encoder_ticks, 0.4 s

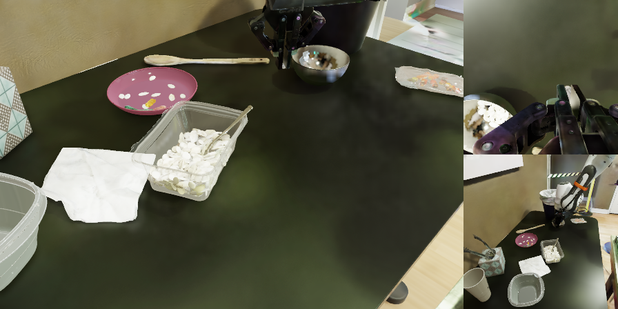R joints -26 23 5 -131 -12 161 18, 525 -195 112, 11 -8 -99, 48 88 -2, 11. Camera 67 311 435, 60 -50 -62, -65 -76 -1
1758,2314,2100,559,1915,3875,2250,11

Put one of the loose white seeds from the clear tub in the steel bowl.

1687,2352,2114,620,1930,3900,2163,0
